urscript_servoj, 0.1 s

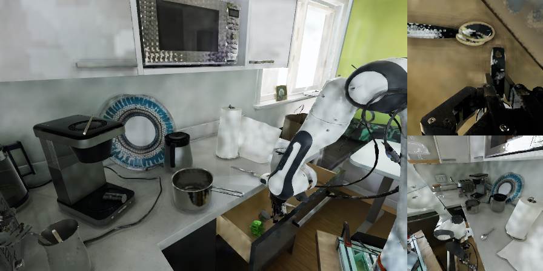R joints -25 14 -8 -153 7 167 -58, 329 -236 -132, -2 0 -100, -29 96 0, 19. Camera 327 536 547, 40 -85 -36, -91 -42 0
servoj([-0.4420, 0.2463, -0.1390, -2.6740, 0.1293, 2.9104, -1.0167])
rq_move(199)

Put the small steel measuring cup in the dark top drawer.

servoj([-0.4892, 0.3103, -0.0919, -2.6325, 0.1802, 2.9464, -1.0609])
rq_move(255)
